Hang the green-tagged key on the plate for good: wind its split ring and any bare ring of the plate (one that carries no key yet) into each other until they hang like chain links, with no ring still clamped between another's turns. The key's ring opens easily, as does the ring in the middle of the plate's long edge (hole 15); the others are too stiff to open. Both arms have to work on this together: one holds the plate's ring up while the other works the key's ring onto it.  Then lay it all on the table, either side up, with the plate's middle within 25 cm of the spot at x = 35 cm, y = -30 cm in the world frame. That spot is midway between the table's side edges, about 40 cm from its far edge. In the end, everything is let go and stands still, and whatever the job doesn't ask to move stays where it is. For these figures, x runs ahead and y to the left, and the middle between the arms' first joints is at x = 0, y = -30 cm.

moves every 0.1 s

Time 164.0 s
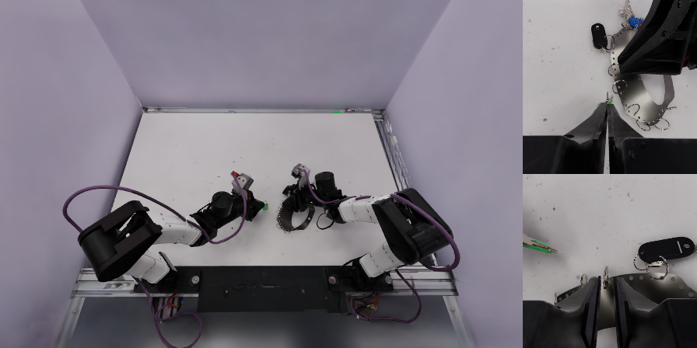C559 R520705343425551541562532572011 L505689341574535557567466434004

R502507496
R501503498
hold
hold
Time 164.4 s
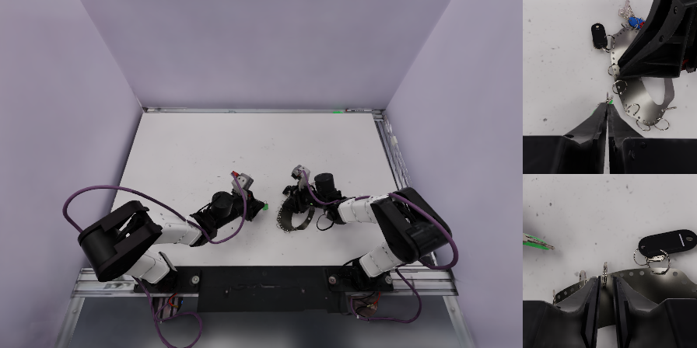C559 R520706342426553541563532571011 L505689341574535557567466434004

R500501499
R500500499
R500500498500500500495
R500500498500500500495
R499500499500500500492
hold
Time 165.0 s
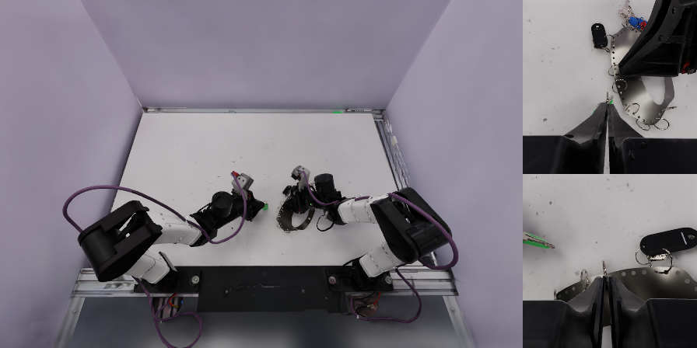C559 R520707342426553541563532571002 L505689341574535557567466434004

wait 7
L501500500
L502501500
L505501501
L507502502500501501497
L510504503
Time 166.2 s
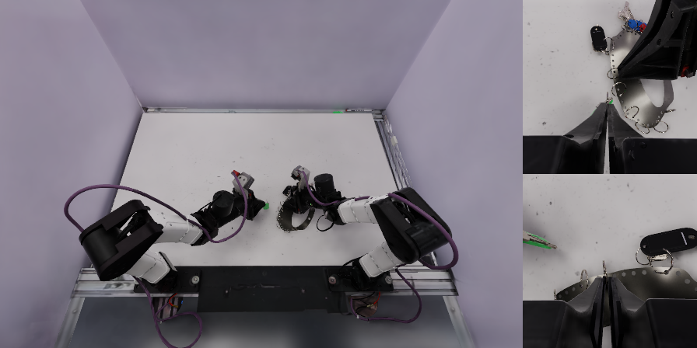C559 R520707342426553542563532571002 L506689342574535557567466434004

L511506502499503501497
L512508501499503502497
L512507501499503502497
L513506500499504501497
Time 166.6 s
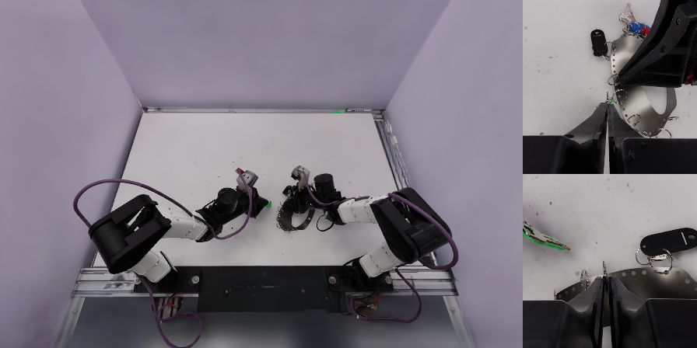C559 R520707342426553542563532571002 L508690344574536557567466434004

L513507500499504501497
L512510499499504502497
L513511498499505502497
L513509498500505501497
